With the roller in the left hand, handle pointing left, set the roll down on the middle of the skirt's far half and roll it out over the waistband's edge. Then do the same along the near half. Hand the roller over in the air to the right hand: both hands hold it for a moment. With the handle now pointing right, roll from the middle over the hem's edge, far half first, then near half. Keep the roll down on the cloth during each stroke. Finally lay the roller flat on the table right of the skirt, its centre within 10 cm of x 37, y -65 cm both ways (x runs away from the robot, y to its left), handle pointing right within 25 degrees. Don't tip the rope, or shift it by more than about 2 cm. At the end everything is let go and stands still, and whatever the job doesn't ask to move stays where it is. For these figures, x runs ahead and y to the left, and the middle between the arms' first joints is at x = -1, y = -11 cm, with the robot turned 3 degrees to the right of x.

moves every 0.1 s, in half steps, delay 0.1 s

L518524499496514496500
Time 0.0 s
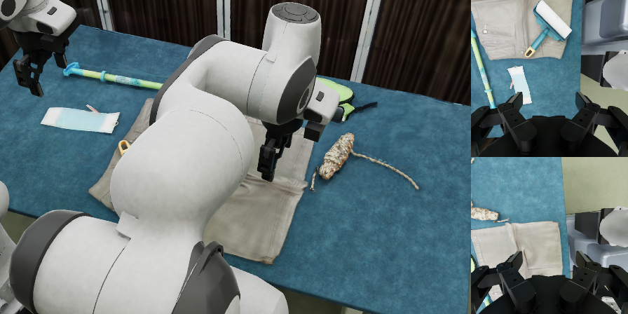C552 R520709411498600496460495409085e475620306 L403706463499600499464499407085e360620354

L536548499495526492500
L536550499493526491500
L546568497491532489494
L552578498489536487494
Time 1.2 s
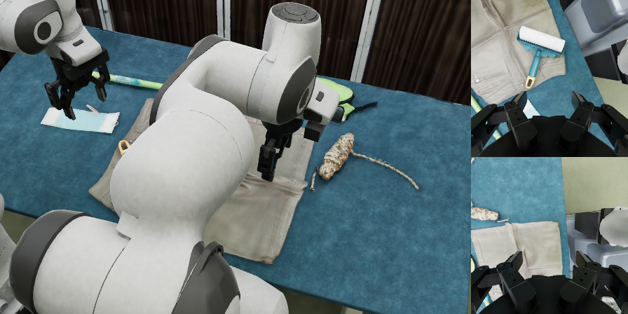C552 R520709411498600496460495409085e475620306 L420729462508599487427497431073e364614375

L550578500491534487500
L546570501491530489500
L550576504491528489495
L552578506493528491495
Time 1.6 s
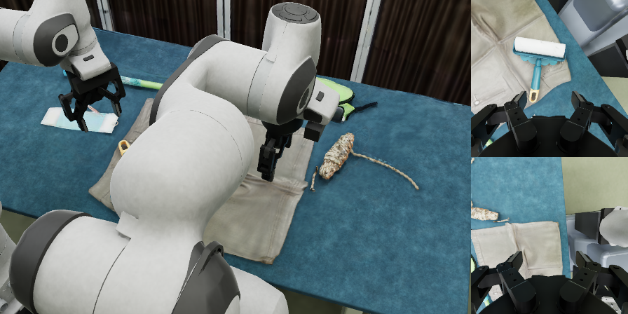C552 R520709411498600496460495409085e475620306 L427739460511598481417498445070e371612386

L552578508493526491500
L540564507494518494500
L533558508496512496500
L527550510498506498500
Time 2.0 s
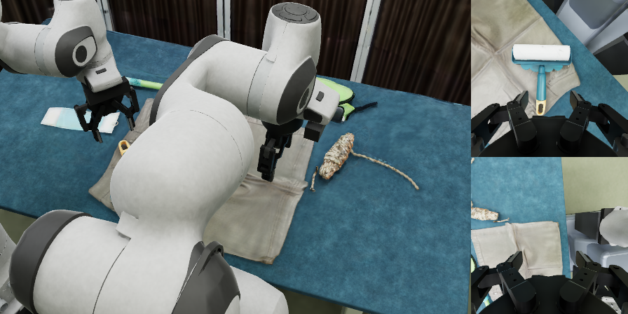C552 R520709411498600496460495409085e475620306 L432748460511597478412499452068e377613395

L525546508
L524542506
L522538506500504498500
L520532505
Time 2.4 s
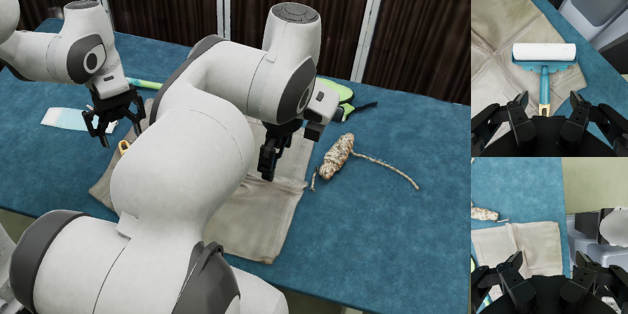C552 R520709411498600496460495409085e475620306 L434753461511597477412499453068e381614399

L518530503
L518528503
L518526503
L518524501
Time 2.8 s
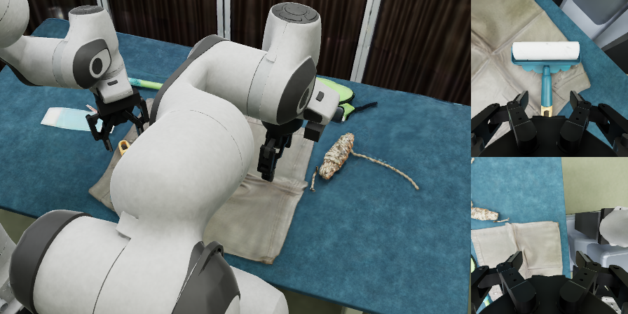C552 R520709411498600496460495409085e475620306 L436756461511597477411499454068e384614401

L516520501
L512516501
L510512501
L510510501
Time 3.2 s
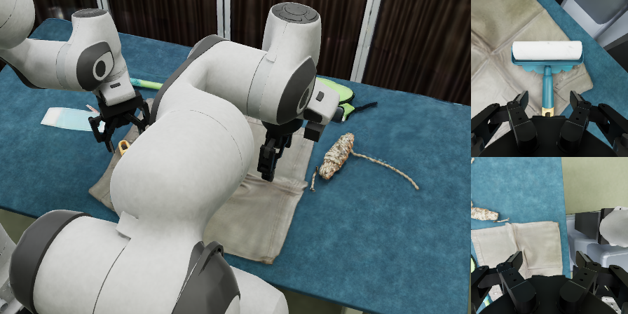C552 R520709411498600496460495409085e475620306 L436757461511597477411499454068e385615403

L510508501
L510508501
L508508501
L504506500
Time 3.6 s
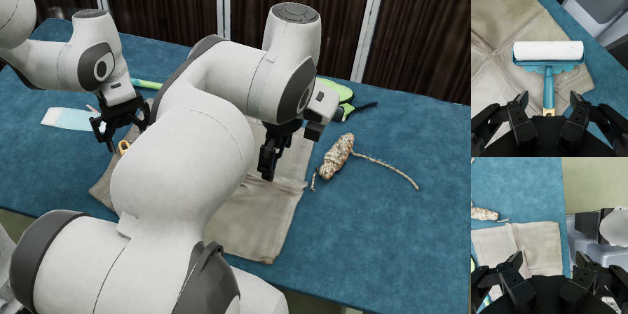C552 R520709411498600496460495409085e475620306 L437758461511597477411500454068e386615403

L502504500
hold
hold
hold
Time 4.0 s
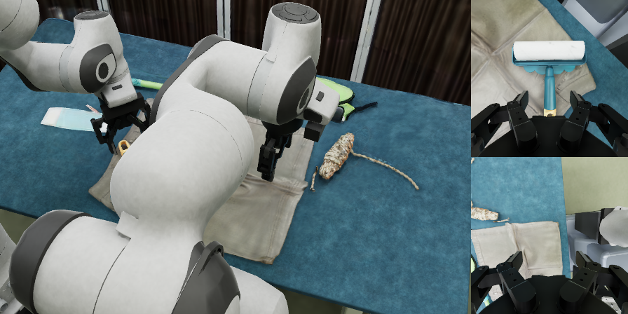C552 R520709411498600496460495409085e475620306 L438758461511597477411500454068e387615404

hold
L504528496500500500490
L507558492498500500490
L509580489498500500494
L507596482498502502495
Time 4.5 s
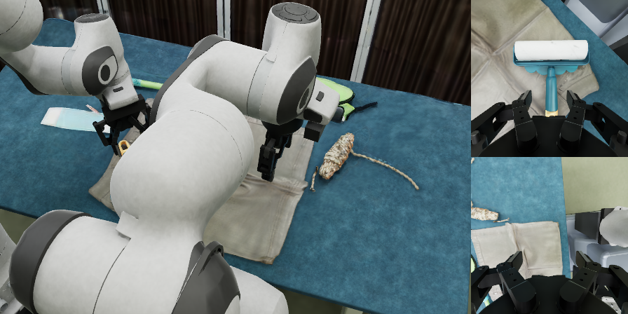C552 R520709411498600496460495409085e475620306 L439764460513597477411501454058e391617408

L507600480500502502495
L507584484500502502493
L507566488
L506538496500500502490
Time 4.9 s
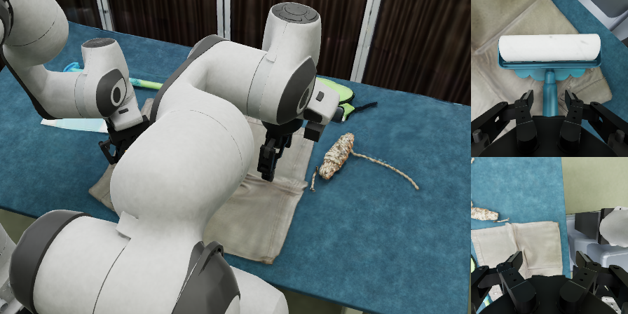C552 R520709411498600496460495409085e475620306 L439776457512597477411500454051e397621413

L506518504500500500492
L506504506500500500460
L504498506500500498460
L502498504500500498462
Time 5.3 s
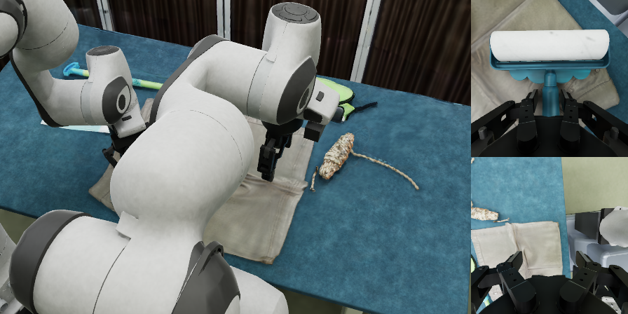C552 R520709411498600496460495409085e475620306 L440778457511597477411500454028e400623416

L500498502500500500473
L500498502500500500475
L500498502500500500475
L500476502500500500475
L500454502
L511426511506492506490
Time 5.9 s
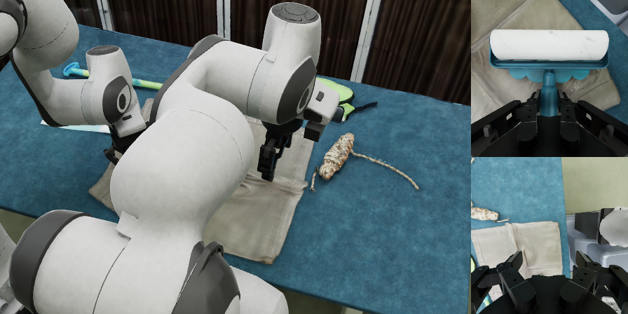C552 R520709411498600496460495409085e475620306 L441777458512597478411500454026e399621414

L519398515509484511490
L534400523513474519490
L546414525516468523490
L550436528518462527490
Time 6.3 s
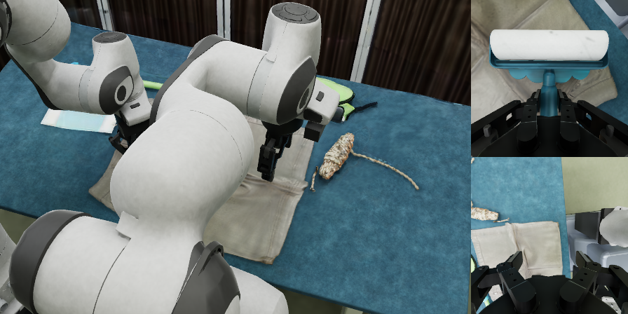C552 R520709411498600496460495409085e475620306 L446767463508599486416499447026e396619410

L550456530520460530490
L548468534520458532490
L547474542520458532490
L549480548522458534490
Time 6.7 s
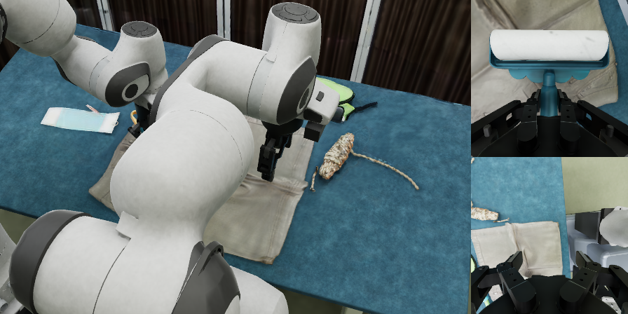C552 R520709411498600496460495409085e475620306 L456761467498600497427496431026e398619408

L550484554523458536490
L552486558523456536490
L556486562525456536490
L559488568525458536490
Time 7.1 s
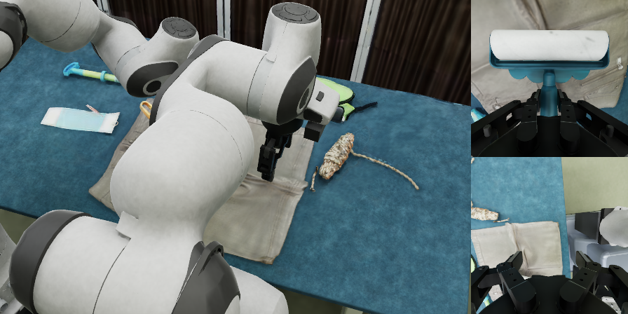C552 R520709411498600496460495409085e475620306 L465758473484599505443495418026e405623410

L557488570525460536490
L544490561522468530490
L538494559518478523490
L528498552515484519490
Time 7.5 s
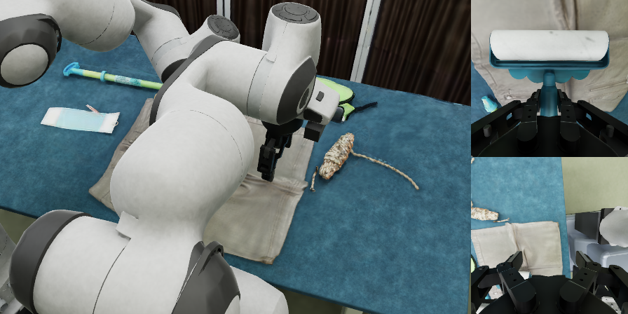C552 R520709411498600496460495409085e475620306 L474758479472596509457496410026e415629412

L520496550513488517490
L515494545511490515490
L511490539511492513490
L508488533509492513490
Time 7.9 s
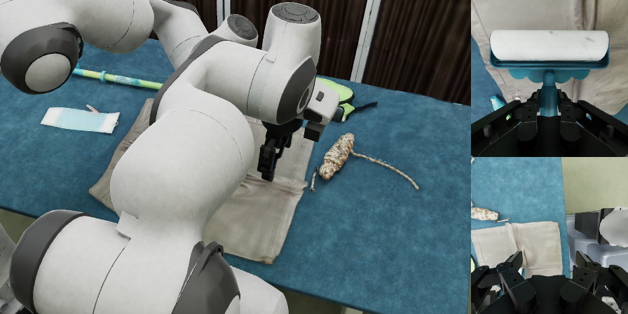C552 R520709411498600496460495409085e475620306 L479759483469595510460497408026e420633414

L506488529509492513490
L504486526509492513490
L504488526509494511490
L502488524509494511490
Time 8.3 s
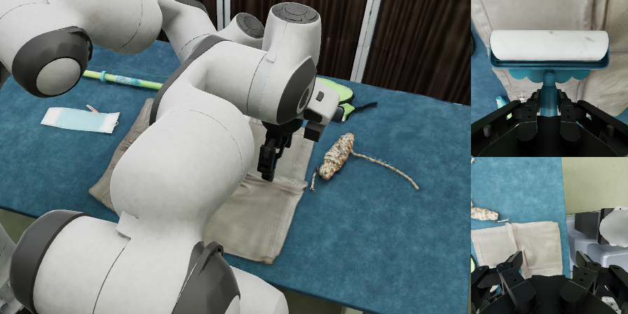C552 R520709411498600496460495409085e475620306 L482759486468594511462497408026e423636416

L496486522507494511490
L491486517507494511490
L489484515507494511490
L487484513507496509490
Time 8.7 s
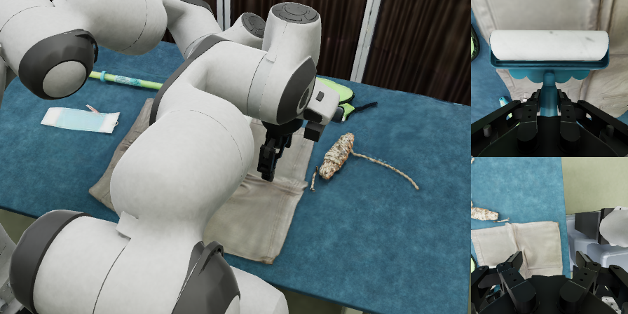C552 R520709411498600496460495409085e475620306 L483760487467594511463498407026e424637416

L485484511507496509490
L485484511507496509490
L487486511505496508490
L491488507504498506490
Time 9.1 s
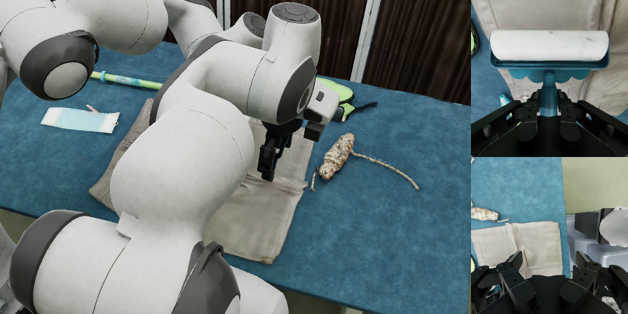C552 R520709411498600496460495409085e475620306 L482758488464592512464498407026e425637416

L496494504
hold
hold
hold
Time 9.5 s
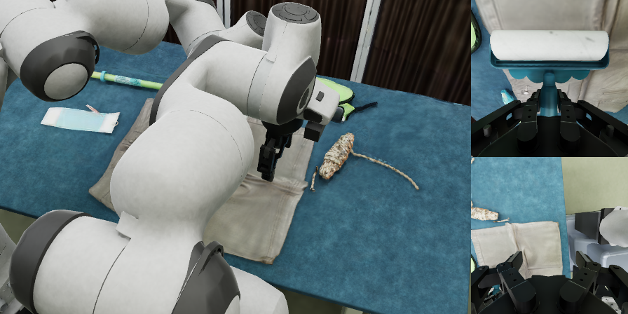C552 R520709411498600496460495409085e475620306 L481757488463592513464499407026e425638416

hold
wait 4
L494526502502498498490
L486552503504494496490
L473560508504494496490
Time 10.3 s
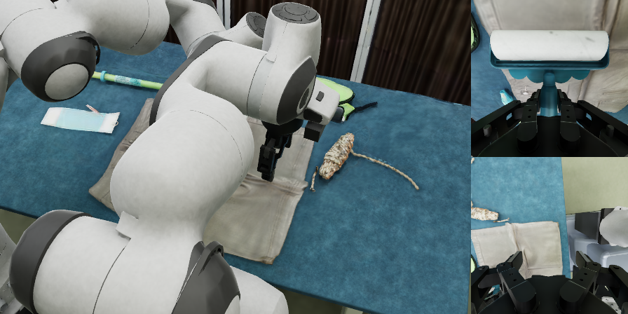C552 R520709411498600496460495409085e475620306 L480760488462592513466499406026e426639416

L465560511
L453542519
L442522522
L428510529502502494490
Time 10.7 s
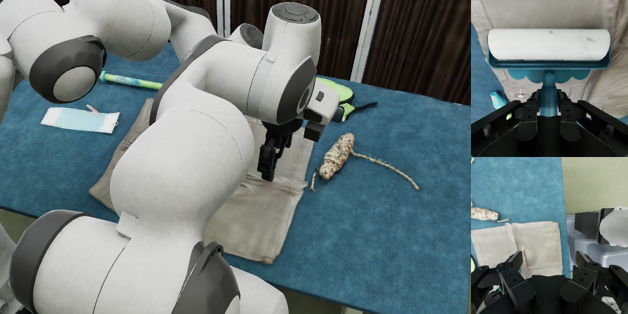C552 R520709411498600496460495409085e475620306 L474766491460591513468500405026e426639418

L411506532500502494490
L424502523501502492490
L420500522499504492490
L418498520499504492490
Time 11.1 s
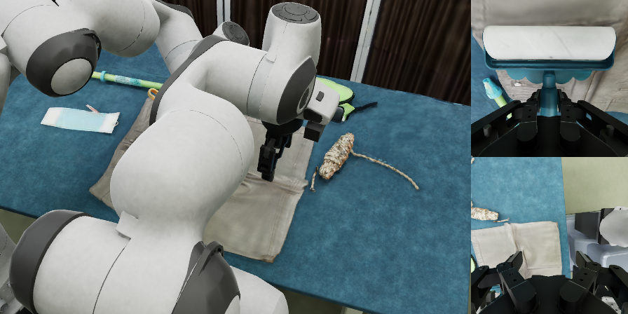C552 R520709411498600496460495409085e475620306 L464768496460591513469500405026e423638419

L431498513499506492490
L425498513499504492490
L421498514499504492490
L433498509499506492490
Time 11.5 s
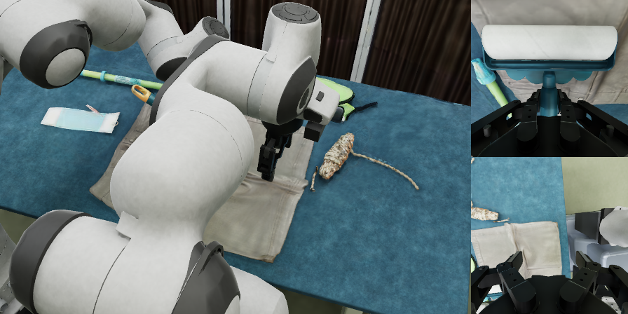C552 R520709411498600496460495409085e475620306 L452768501460591513469500405026e419636421

L425498513499506492490
L421500514499506492490
L433500509499504492490
L427500511499504492490
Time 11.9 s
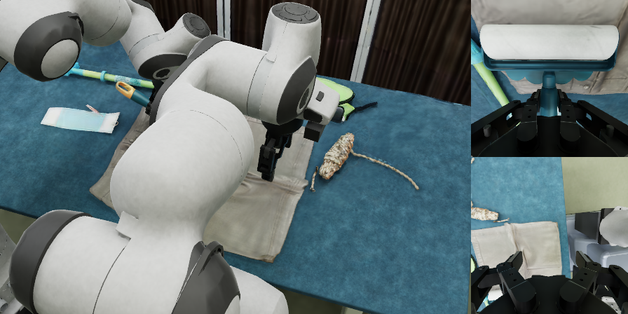C552 R520709411498600496460495409085e475620306 L442769504460591513469500405026e416634422

L421500514499504492490
L433500509499506492490
L427500511499506492490
L423500512499506492490
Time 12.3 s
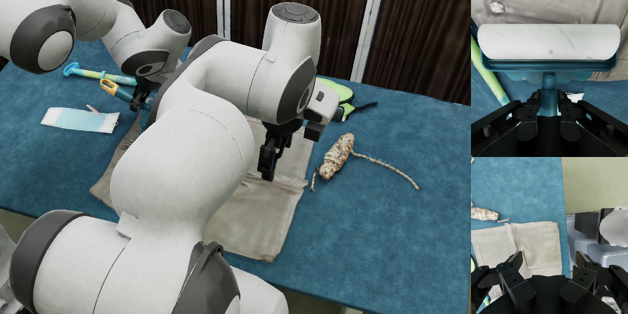C552 R520709411498600496460495409085e475620306 L431769508460591513469500405026e413633424

L437500509501506492490
L429500511501504492490
L425500513501504492490
L437500509499504492490
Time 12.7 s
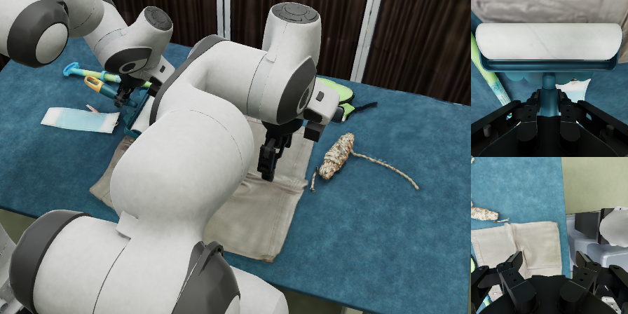C552 R520709411498600496460495409085e475620306 L420770512459590513469500405026e410632426

L443500508499504490490
L452500504499506490490
L466498500501506492490
L476498496501506492490
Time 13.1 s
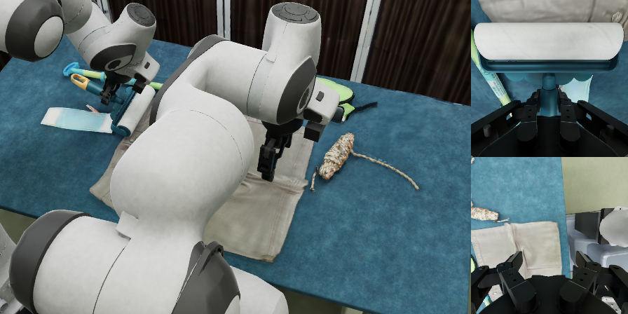C552 R520709411498600496460495409085e475620306 L413770515460591513469500405026e408632427

L493468489501506492490
L505438488501506492490
L523426466501506490490
L532422440499504492490
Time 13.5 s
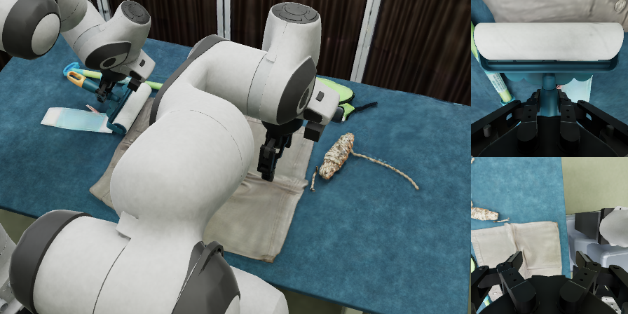C552 R520709411498600496460495409085e475620306 L413765515461591514468501405026e405629425

L540430421497504492490
L547450403497502492490
L552468395497500492490
L550482393497500492490
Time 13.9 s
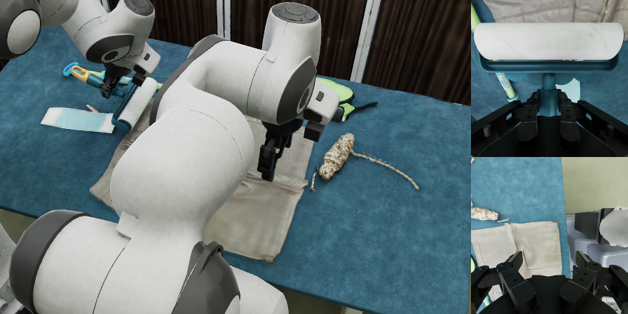C552 R520709411498600496460495409085e475620306 L421759506464592514467501406026e402624419

L550488393497500492490
L550490395497500492490
L550490397497500490490
L549490399497498490490
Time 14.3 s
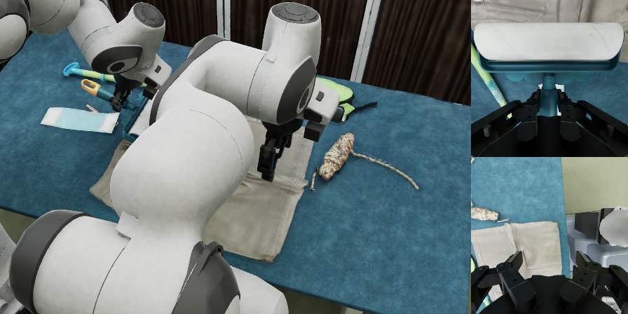C552 R520709411498600496460495409085e475620306 L429759493466593513466501406026e400622414

L550490397497498490490
L549492399495498490490
L552492397495498490490
L554494396495496490490
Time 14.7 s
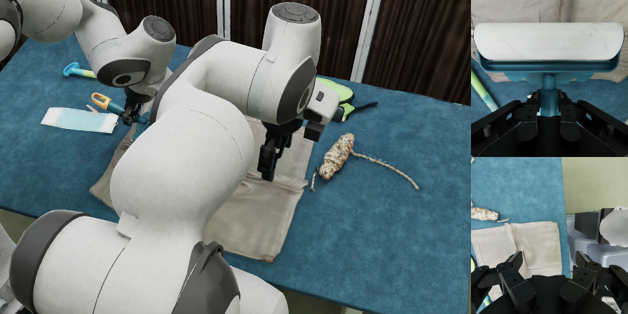C552 R520709411498600496460495409085e475620306 L438760482468594513465501406026e400620410

L552494395495496490490
L552494395495496490490
L550496395493496489490
L549496399493496489490
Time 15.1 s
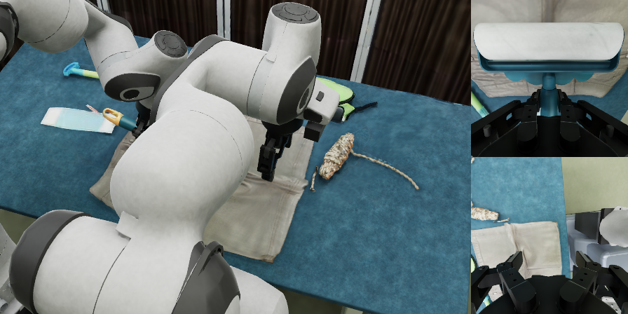C552 R520709411498600496460495409085e475620306 L445761471471595512465502406026e400620407

L549498399495496490490
L549498401495496490490
L545500405495496490490
L534498424495496490490
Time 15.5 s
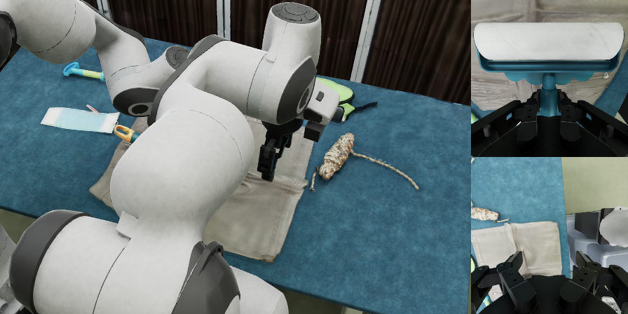C552 R520709411498600496460495409085e475620306 L454762458473596511465501406026e402619404

L527500436497496492490
L522500445497496492490
L520502449497496492490
L518504451497496492490
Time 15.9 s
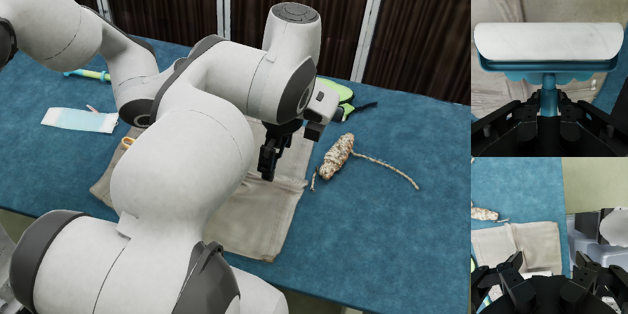C552 R520709411498600496460495409085e475620306 L458763453474596511465501406026e402619403

L517506457496496494490
L515506461496496494490
L515508465496496494490
L512508467496496494490
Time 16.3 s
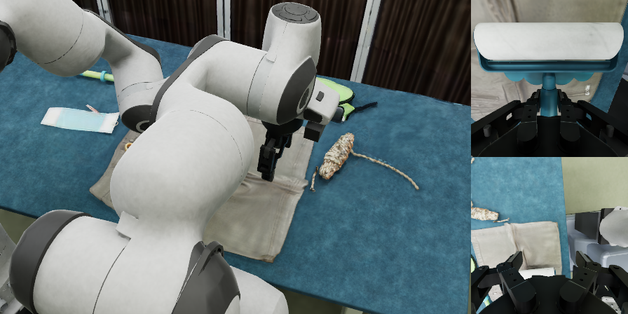C552 R520709411498600496460495409085e475620306 L460763449474596511465501406026e403619402

L512510467496496494490
L512510467496496494490
L510510473496496494490
L508508477496496494490
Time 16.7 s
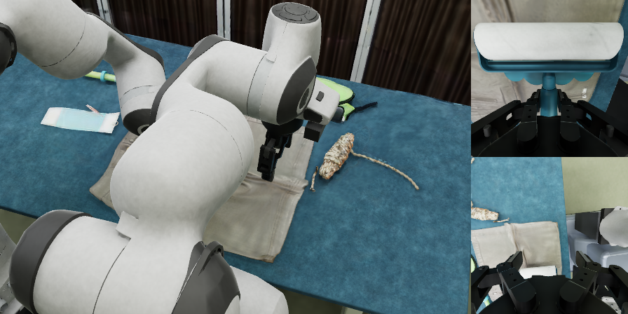C552 R520709411498600496460495409085e475620306 L461764447474596511465502406026e404619401

L505506480496496494490
L505506482496496494490
L505506484496496494490
L505506484494496494490
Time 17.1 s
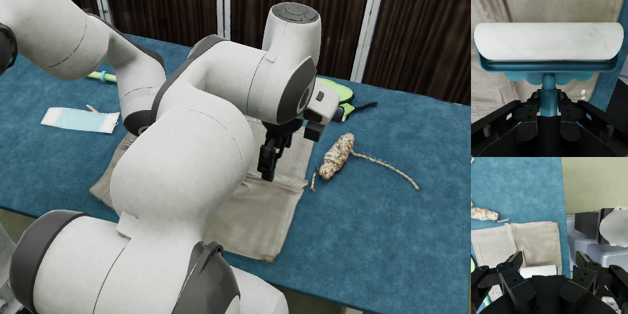C552 R520709411498600496460495409085e475620306 L461764446474596511466501406026e404620401

L505506486496498494490
L503504490
L500502496
hold
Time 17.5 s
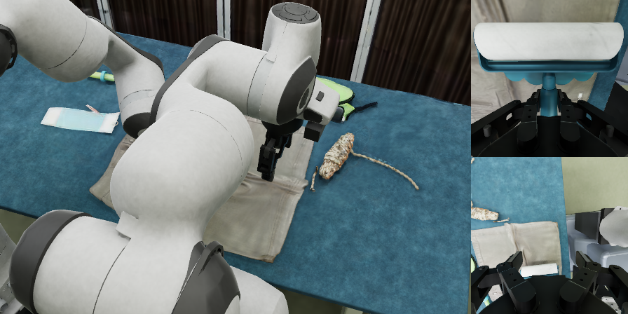C552 R520709411498600496460495409085e475620306 L462765444476597509467501406026e404620401

L498498502
L498496504
L500496502
L500496500
